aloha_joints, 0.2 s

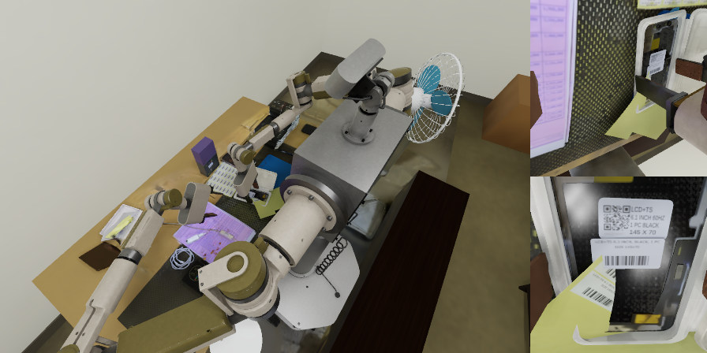R joints -27 99 -74 -106 -92 -116, 325 19 32, -20 -7 -98, 33 -94 0, 79. L joints 18 32 -116 -102 53 -63, 369 193 130, -6 -60 -80, 27 -78 56, 84. Camera -71 421 951, 37 -46 -81, -78 -62 0
[0.313, 0.552, -2.028, -1.774, 0.919, -1.095, 1.00, -0.467, 1.727, -1.287, -1.847, -1.612, -2.026, 0.94]

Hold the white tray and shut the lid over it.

[0.315, 0.550, -2.028, -1.777, 0.922, -1.094, 1.00, -0.465, 1.722, -1.294, -1.850, -1.612, -2.020, 1.00]
